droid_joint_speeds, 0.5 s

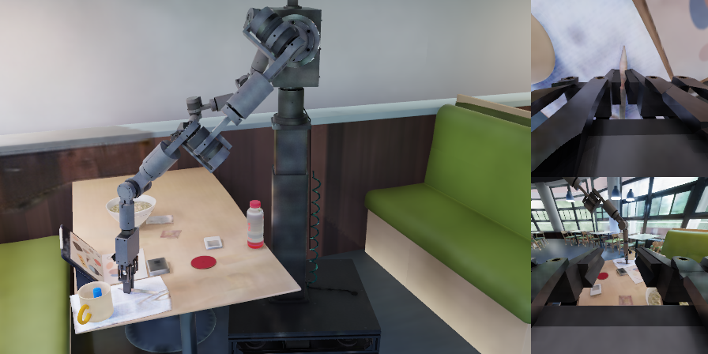R joints 106 -70 -96 -67 -64 -70 81, 492 -131 341, 9 99 -10, 100 -9 0, 44. L joints 48 71 -15 -30 -77 41 -11, 618 467 22, 8 -3 -100, -23 -97 1, 7. Torso joints 171. Base. Camera 226 1920 934, -4 -94 -34, -100 4 0

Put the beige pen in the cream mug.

[0.00, 0.00, 0.00, 0.00, 0.00, 0.00, 0.00, 0.39, 0.10, -0.51, 0.02, -0.93, 0.55, -0.09, -0.73, 1.00, 0.000, 0.000, 0.000, -0.008]
